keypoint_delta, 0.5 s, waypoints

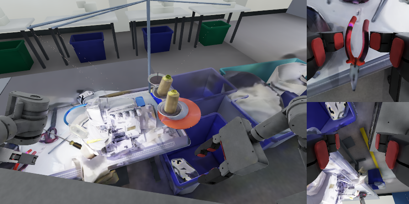R 226 689 268, -37 93 2, -9 -1 -100, 106. L -626 714 307, 2 96 29, 99 2 -13, 43. Base. Head 8 45. Camera 774, 0 71 71, 100 -1 0

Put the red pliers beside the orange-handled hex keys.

R500500500499500495500501504 L566500690475500514494501483 E500500
